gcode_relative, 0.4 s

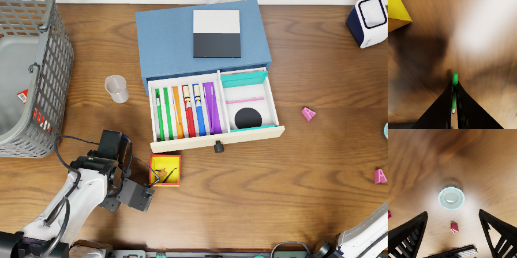R 341 -512 84, -1 0 -100, -49 -87 0, 86. L 178 239 20, 3 9 -100, -95 32 0, 7. Camera 33 39 898, 33 0 -94, 0 -100 0

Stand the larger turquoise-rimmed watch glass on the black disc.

T1 G91 G1 X0.0 Y0.0 Z0.0 A0.0 B0.0 C0.0 S87.4
T2 G91 G1 X0.1 Y-0.3 Z-0.1 A0.2 B-0.1 C0.0 S22.1
